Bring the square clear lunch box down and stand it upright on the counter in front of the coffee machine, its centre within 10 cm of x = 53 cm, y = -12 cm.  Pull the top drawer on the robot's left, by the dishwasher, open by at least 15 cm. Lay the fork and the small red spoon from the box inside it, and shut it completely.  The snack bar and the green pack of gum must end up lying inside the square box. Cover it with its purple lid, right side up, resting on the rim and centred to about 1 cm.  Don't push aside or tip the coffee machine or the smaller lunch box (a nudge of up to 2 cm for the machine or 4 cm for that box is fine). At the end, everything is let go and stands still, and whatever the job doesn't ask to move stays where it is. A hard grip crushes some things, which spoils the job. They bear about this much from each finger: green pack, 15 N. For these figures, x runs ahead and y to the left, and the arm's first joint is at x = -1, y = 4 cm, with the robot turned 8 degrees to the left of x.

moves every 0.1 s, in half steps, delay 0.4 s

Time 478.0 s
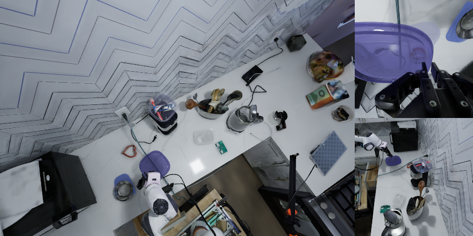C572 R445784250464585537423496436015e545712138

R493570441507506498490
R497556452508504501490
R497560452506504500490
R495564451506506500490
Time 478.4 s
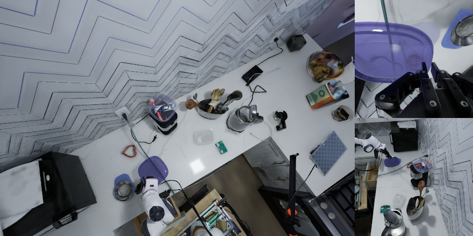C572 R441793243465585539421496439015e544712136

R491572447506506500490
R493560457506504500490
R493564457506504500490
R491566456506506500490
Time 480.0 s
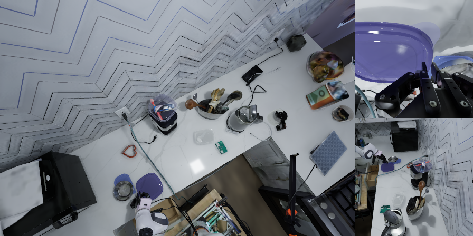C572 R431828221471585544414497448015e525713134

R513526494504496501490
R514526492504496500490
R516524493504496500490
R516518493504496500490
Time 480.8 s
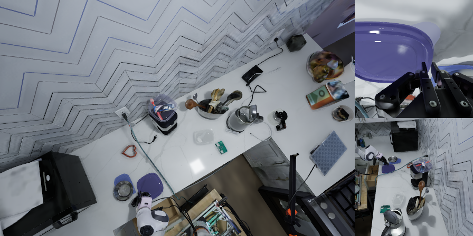C572 R430834221471585544414497449015e519714136

R513504494504494501490
R515504495
R513502499
R509500499
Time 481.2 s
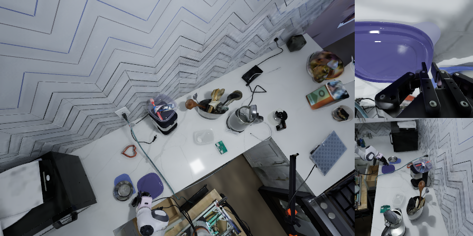C572 R430835221470585544415497448015e519714136

R507498498
R503498497
R501498498
R501498498
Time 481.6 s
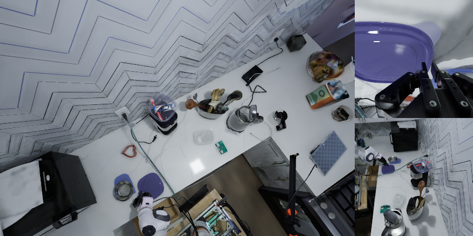C572 R432835220469584544416497446015e519714136

hold
hold
hold
hold
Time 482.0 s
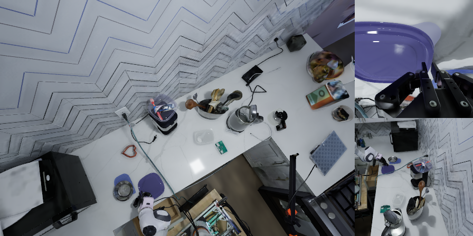C572 R432835220469584544416497446015e519714136

hold
R498498499500502500514
R498498499500502500512
R498498499500502500512
hold
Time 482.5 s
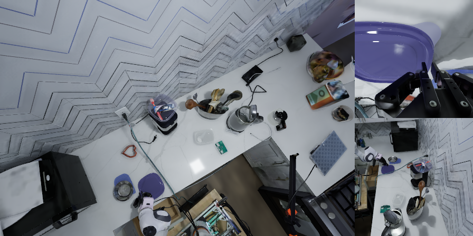C572 R432835220469584544416497446015e519714135

R502490494
R506484490
R514466486
R523454485
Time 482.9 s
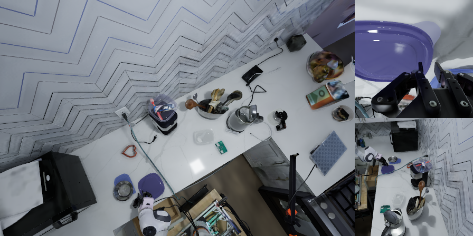C572 R432835220469584545416497446027e520714135

R530434505502496494500
R537420527503492493500
R541410561504490491500
R540408584502488490500
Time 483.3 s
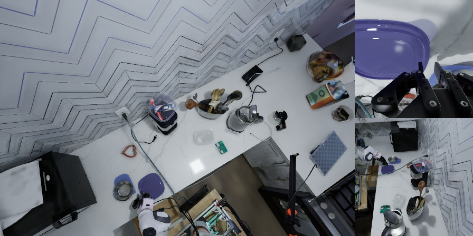C572 R432831219468584544415496447027e525714133

R535408602502486490500
R531410609500486489500
R526412609501484487500
R524414608499484487500
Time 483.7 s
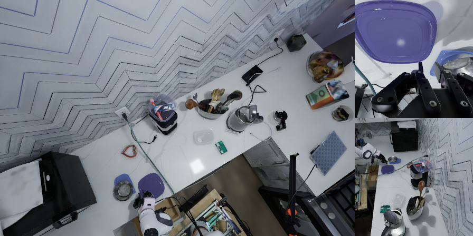C572 R437817225468583546416499445027e535713131

R522414609499484487500
R521416611498482489500
R520418615498482489500
R516422618498482489500
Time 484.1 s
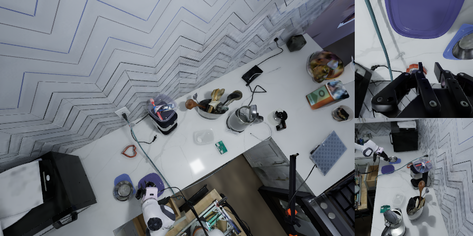C572 R443801242469583547419503441027e541713134

R515424622496482488500
R512424623497482486500
R513424627499482487500
R512422629499484487500
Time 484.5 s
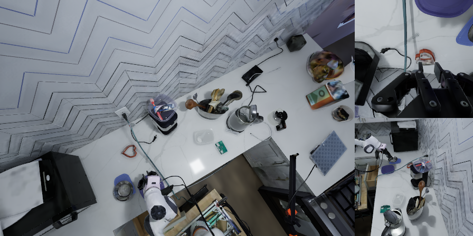C572 R448785257468583547423506437027e543712138

R512428634498482489500
R513430638498482489500
R512448634498482489500
R509466626500484489500
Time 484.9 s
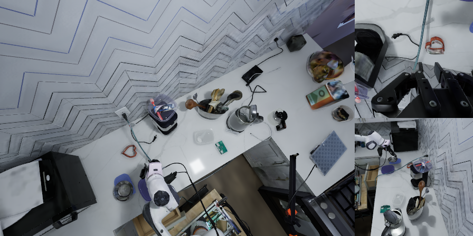C572 R453769273469583546427510432027e541711146

R507478621500484489500
R499496592499488491500
R503502591499488491500
R507504597499486491500
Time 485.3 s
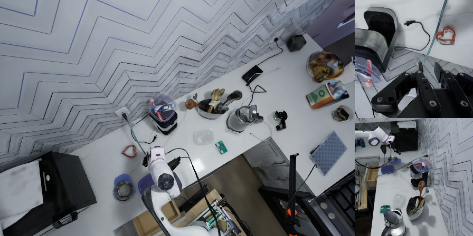C572 R457757289468583545431513428027e536711154

R515502609499484491500
R522508620501484492500
R523514627501486492500
R522522625504486491500
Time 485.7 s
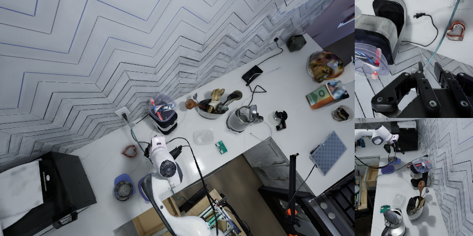C572 R458753299468583545435515426027e531712163

R515524600501488492500
R512528591501488492500
R510528579500490494500
R512526573500490494500
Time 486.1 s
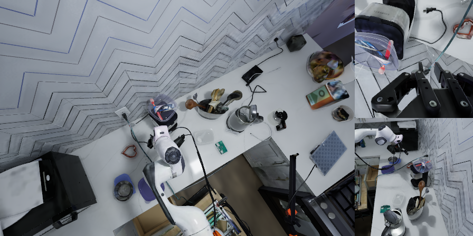C572 R462750312466583544439517423027e527714171

R512528567500490494500
R513528561500492494500
R511528556500492496500
R510530551500492496500
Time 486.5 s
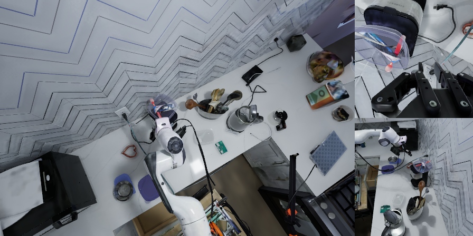C572 R464751321466583544442518421027e523717179

R510530547498494495500
R512530546498494495500
R510530545500494496500
R510530540500494496500
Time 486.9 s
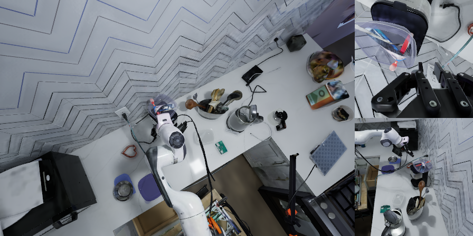C572 R465751326465582545443519420027e521719183

R508530533500494496500
R508530529497494497500
R507530526497496497500
R508530524497496497500
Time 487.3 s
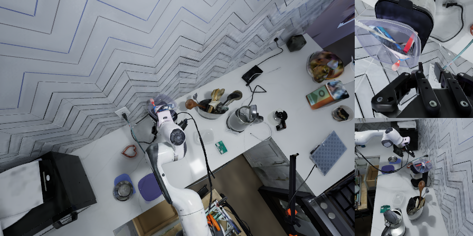C572 R465751328465582545444520420027e521720185

R508530524498496495500
R506528524
R504518519
R500508511
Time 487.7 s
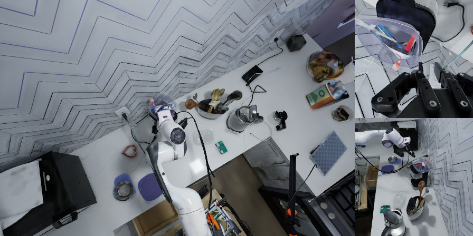C572 R465751329465583544445520419027e520721187

hold
R498494495
R498494493
R500496494
